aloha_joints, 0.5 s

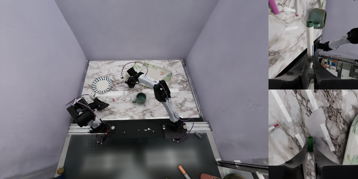R joints 40 139 115 -37 -15 -25, 406 74 18, 17 50 -85, 93 -36 -2, 11. L joints 38 84 33 -63 72 30, 176 261 109, 51 -81 -30, 10 -29 95, 11. Camera -160 42 959, 49 -1 -87, -2 -100 0
[0.661, 1.462, 0.569, -1.101, 1.249, 0.527, 0.13, 0.692, 2.434, 2.010, -0.654, -0.264, -0.437, 0.12]

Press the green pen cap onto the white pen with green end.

[0.267, 1.244, 0.365, 0.052, 1.206, -0.755, 0.00, 0.685, 2.232, 1.810, -0.583, -0.297, -0.197, 0.00]
